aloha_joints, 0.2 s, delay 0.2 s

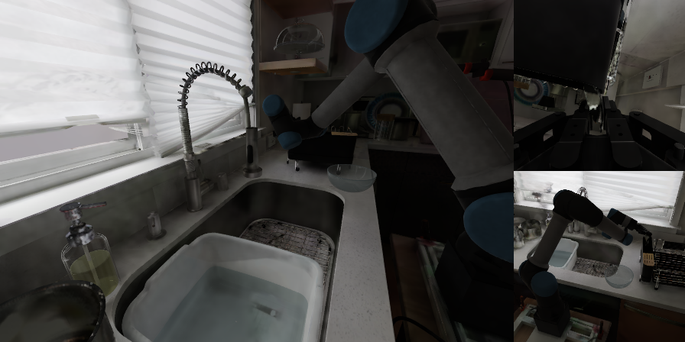R joints -211 -50 93 -184 -140 -162, 615 -431 214, 4 -92 -40, 97 13 -21, 10. Camera 334 544 368, 40 -85 -35, -91 -42 -2
[-3.678, -0.867, 1.615, -3.215, -2.449, -2.825, 0.12]

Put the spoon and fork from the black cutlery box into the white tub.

[-3.668, -0.955, 1.550, -3.059, -2.454, -2.820, 0.00]
